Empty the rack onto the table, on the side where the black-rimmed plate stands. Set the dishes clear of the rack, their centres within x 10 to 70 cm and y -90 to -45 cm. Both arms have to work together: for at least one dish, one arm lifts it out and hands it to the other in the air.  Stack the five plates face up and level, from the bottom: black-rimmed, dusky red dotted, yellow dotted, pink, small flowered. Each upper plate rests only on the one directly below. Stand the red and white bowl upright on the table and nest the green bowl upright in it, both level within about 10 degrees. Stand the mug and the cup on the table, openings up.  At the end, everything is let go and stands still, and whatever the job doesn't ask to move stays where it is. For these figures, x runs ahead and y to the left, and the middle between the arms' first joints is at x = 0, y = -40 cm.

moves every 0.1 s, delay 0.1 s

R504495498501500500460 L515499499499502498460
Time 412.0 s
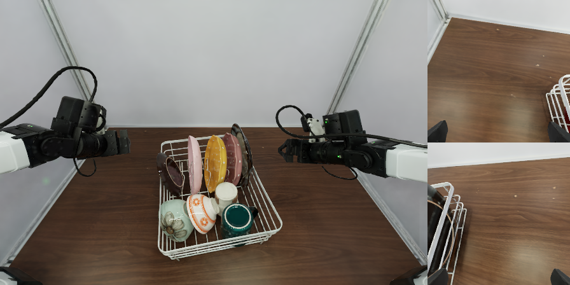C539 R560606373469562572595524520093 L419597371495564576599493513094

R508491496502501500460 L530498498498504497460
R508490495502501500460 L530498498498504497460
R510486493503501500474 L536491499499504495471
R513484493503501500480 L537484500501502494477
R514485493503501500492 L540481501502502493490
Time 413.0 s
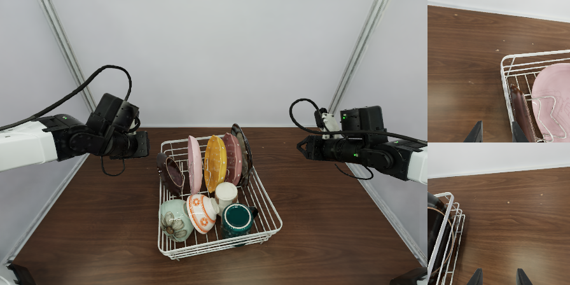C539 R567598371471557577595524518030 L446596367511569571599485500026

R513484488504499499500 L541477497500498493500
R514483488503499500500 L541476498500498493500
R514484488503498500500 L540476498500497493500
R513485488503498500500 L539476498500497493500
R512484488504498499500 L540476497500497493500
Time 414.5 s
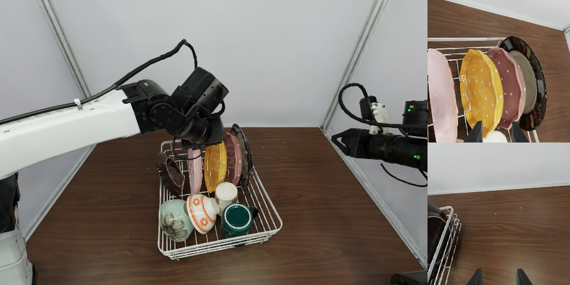C539 R583582360475547584596522516030 L499582360531570565593464494026

R508476490506498500500 L533496487498501498500
R505477491505497500500 L525496489
R504477492505497500500 L519500495499500499500
R503476493506497499500 L514502499
R503474494506497499500 L512502502
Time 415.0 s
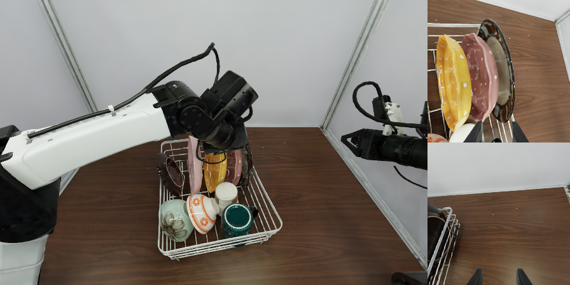C539 R587580357476546585596522516030 L511583356534571561593463493026

R502473495507497499500 L511501502
R501474496507497499500 L511499501501500498500
R501476496506497499500 L510497500
R500476496506497500500 L511496501501500497500
R501476496506498500500 L512495501501500497500
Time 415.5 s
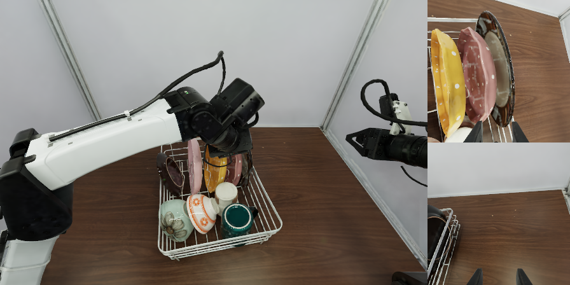C539 R588578356475545586596522516030 L514587357533573560593464493026

R501475496507498500500 L513496501501501497500
R500477496506498499500 L510495499501501497500
R499478497506498499500 L507494498
R498479498505497499500 L506492498501501497500
R498480499505497499500 L506492498501501497500
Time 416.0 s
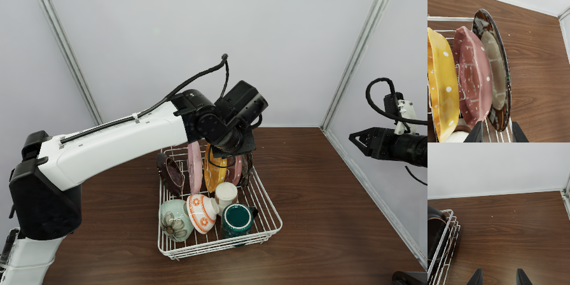C539 R589577355476544586596522516030 L516588358533573561593464493026

R498479499506497499500 L506492498501501497500
R498480499506498499500 L506491498501501497500
R499483500505498499500 L505491498501500497500
R499488499503499500500 L504493499
R499494500 L502497500
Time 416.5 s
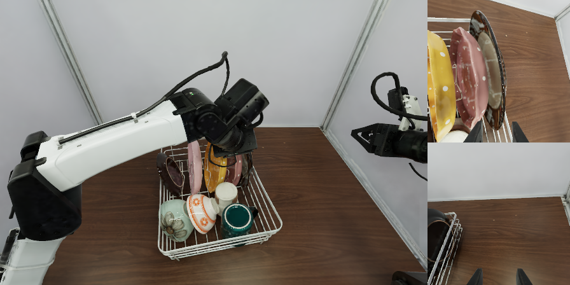C539 R589573355474541588596521519030 L517586357535572561592462492026

hold
hold
R500502500
hold
hold
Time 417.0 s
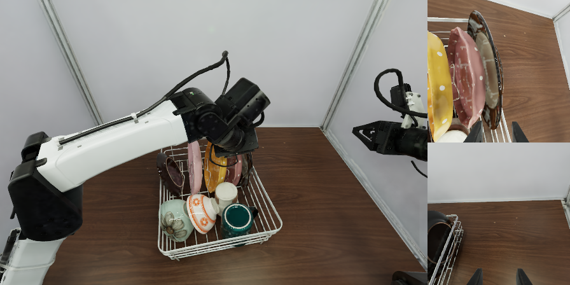C539 R589571355474540588596520519030 L518586357535571561592461492026

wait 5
L503506502500501500500
L507511504
L511518509500502500500
L513522512
L512520511
L510515511
L508507512
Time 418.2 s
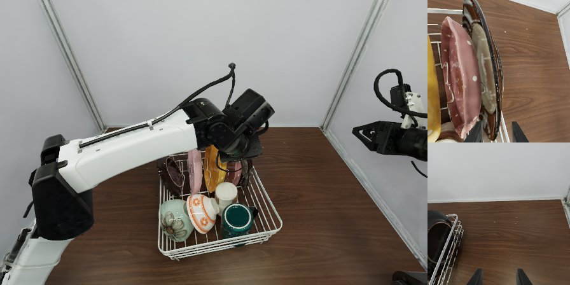C539 R589572355474540588596520519030 L521593358534573560592463492026

L506502513502502498500
L505502513502502498500
L505503512
L505504511
L505506510
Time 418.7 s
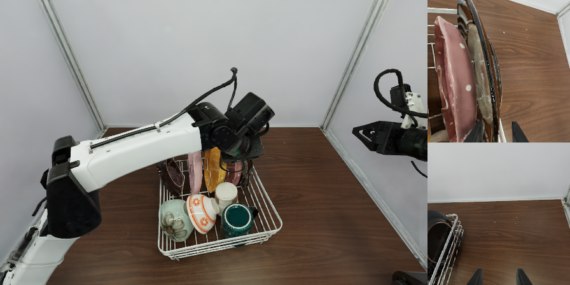C539 R589572355474540588596520519030 L523596361535572560592462492026

L504505509
L503501508
L502498507
L501496506
L501497505
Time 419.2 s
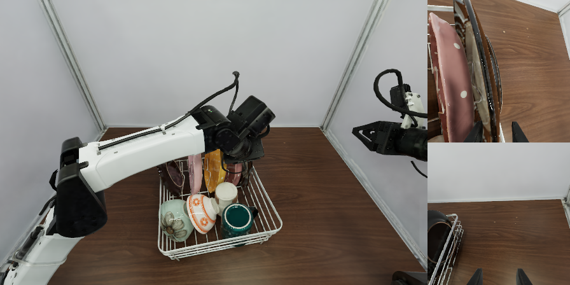C539 R589572355474540588596520519030 L524598362535572560592462491026

L501497505
L501497505
L500497505
L500498503
hold
hold
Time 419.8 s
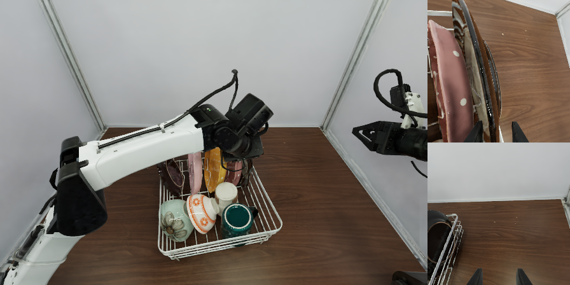C539 R589572355474540588596520519030 L524597364537571560592461490026

hold
hold
hold
L500500499500500501474
L500501499500500501474
L500501499500500501486
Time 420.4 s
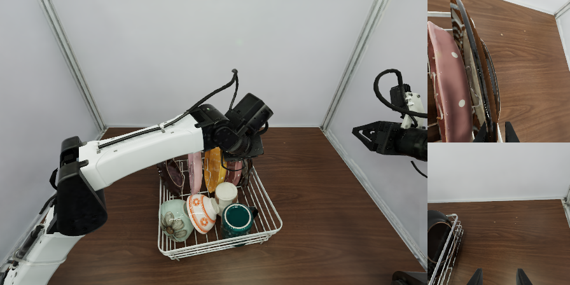C539 R589572355474540588596520519030 L524597364536571560592462490009

L502499499
L502499499
L502499499
L502499499
hold
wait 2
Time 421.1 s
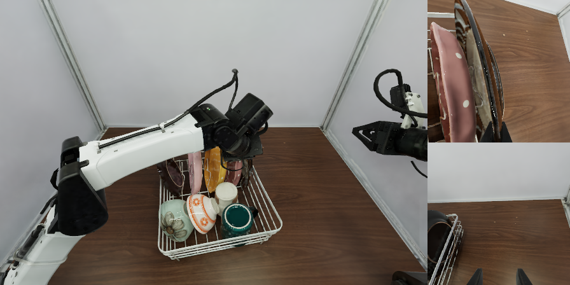C539 R589572355474540588596521519030 L523597364536571560592462490004

L501496501500500498497
L500493502501500497497
L500490502501499496497
L500488502502499495497
L501485502502499494497
L500482502503499493497
L500479503503499493497
L500477504504499492497
L500473504504499491497
L500473504504499491497
L500471505505499490497
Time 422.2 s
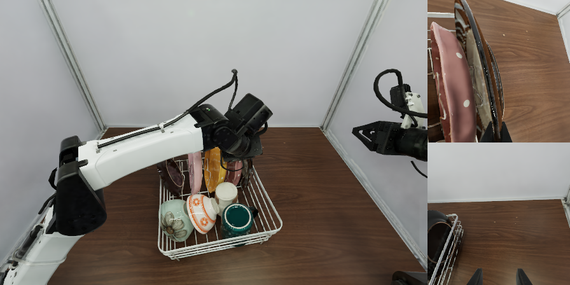C539 R589572355474540588596521519030 L523597364536571560592462490004

L500468505505499489497
L499465506506499488497
L499462507506499487497
L499459508506498487497
L500456508507498486497
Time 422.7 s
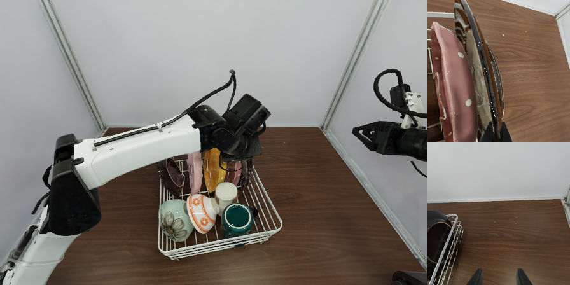C539 R589572355474540588596521519030 L523597364537571560591461490004

L500453508507498486497
L499451509508498485497
L499451509508498485497
L497450508508498483497
L495449507508498481497
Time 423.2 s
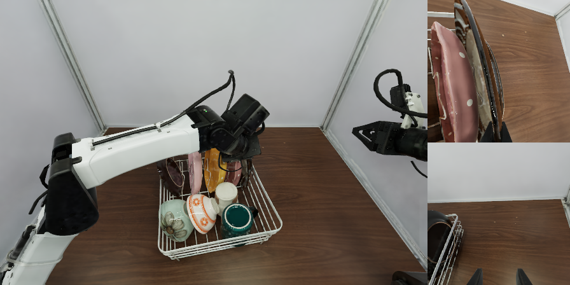C539 R589572355474540588596521519030 L523597364537570561591460490004

L493449507508499480497
L492448506507499479497
L491448506507500480497
L490447505507500480497
L490448504508500480497
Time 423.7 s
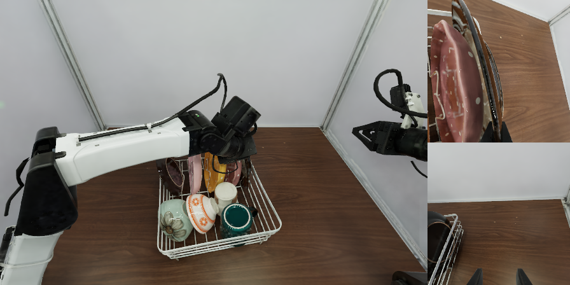C539 R589572355474540588596521519030 L521597364543567561587452491004

L488448504507500480497
L489449504507499482496
L491450504507499484496
L494450504507499486496
L495451503507499487496
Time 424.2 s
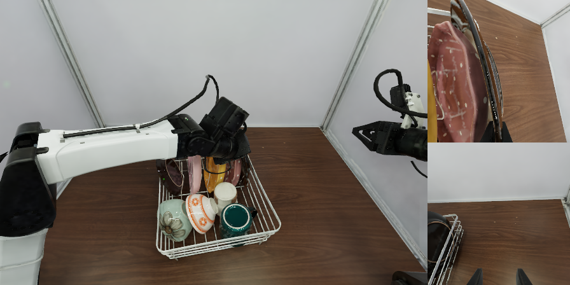C539 R589572355474540588596521519030 L519596364548563561583446490005

L495451504507499488496
L495451504508498488496
L495452504508499488496
L498453503508499489496
L502457503508499489497
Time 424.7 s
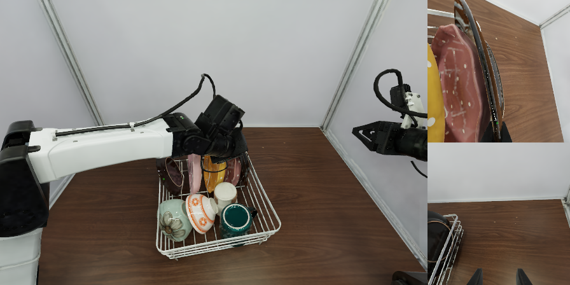C539 R589572355474540588596521519030 L517594364550563560582444491004

L504464505507498491497
L504476506506498493497
L505487506504499496497
L505486506504499496497
L502485505505499493497
L500484504505499491497
L497484504506499489497
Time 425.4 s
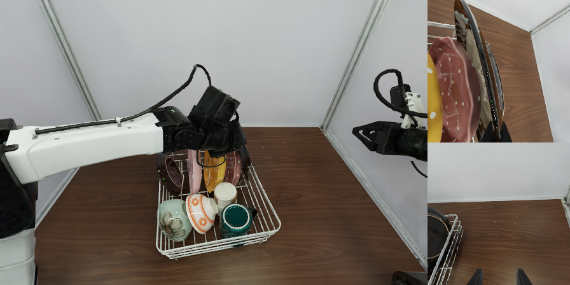C539 R589572355474540588596521519030 L516588363553558562579440489004

L498483504505499489497
L497481504505499488497
L496480503505499488497
L495478503506499487497
L496476502506499489497
